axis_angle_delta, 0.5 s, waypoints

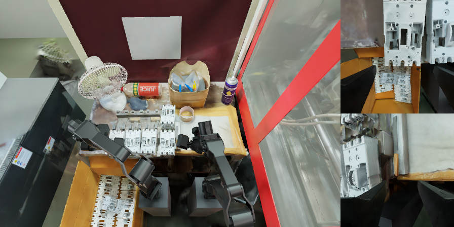R 202 -28 101, 32 48 -82, -5 -85 -52, 44. L 169 350 158, 17 -3 -99, -5 -100 3, 80. Camera -155 33 978, 53 2 -85, 1 -100 -2

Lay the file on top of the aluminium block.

right position: -0.2 -0.2 0.4; rotation: -0.69 -0.23 0.69 0.4; gripper: 4.5
left position: 0.0 0.0 0.0; gripper: 8.1
